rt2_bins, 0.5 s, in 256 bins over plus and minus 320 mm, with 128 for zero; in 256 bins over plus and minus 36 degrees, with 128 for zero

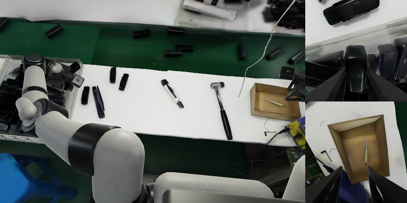R 449 -392 155, 8 19 -98, 95 -33 1, 44. L 445 543 76, 3 13 -99, -98 22 0, 31. Camera 5 99 878, 44 5 -90, 10 -99 0

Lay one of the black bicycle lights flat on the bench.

0 128 128 128 128 128 128 127 128 128 140 128 128 128 205
